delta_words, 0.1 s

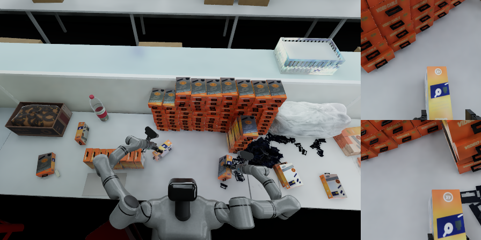R 334 1288 442, -31 87 38, 91 39 -16, 46. L -155 1246 567, 32 90 30, 69 0 -73, 65. Camera 1395, 0 84 54, 100 0 0

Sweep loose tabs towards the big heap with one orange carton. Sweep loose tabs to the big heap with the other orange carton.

R left 12 up 2 near 38 ccw 13 close 16 L tipaway 0 open 1
